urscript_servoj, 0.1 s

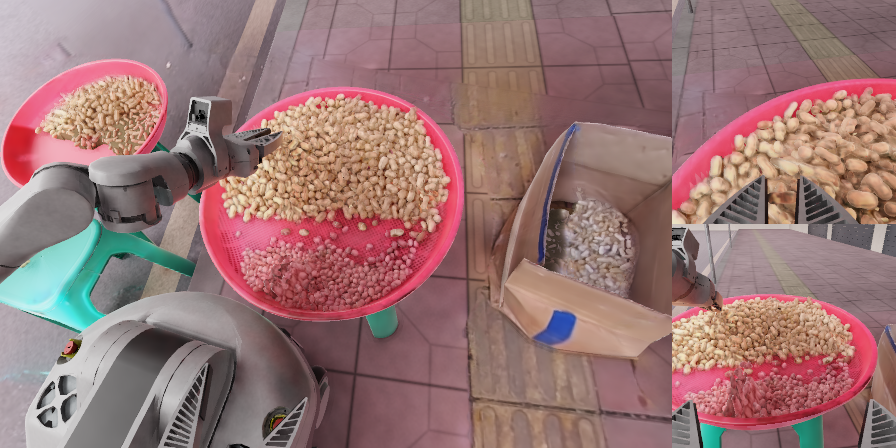R joints -143 4 9 -166 5 -25 6, 352 -261 615, 92 -1 -38, 0 -100 1, 119. L joints 23 -11 37 -51 -41 36 38, 794 -85 535, 81 -9 -58, -11 -99 0, 21. Camera 385 -423 1054, 41 25 -88, 28 -95 -14
servoj([-2.5039, 0.0618, 0.1509, -2.8996, 0.0832, -0.4342, 0.1053]) # right
rq_move(2) # right
servoj([0.3968, -0.1966, 0.6516, -0.8920, -0.7121, 0.6241, 0.6590]) # left
rq_move(209) # left

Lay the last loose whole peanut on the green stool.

servoj([0.4595, 0.0034, 0.6246, -1.2553, -0.7852, 0.8771, 0.5800]) # left
rq_move(214) # left
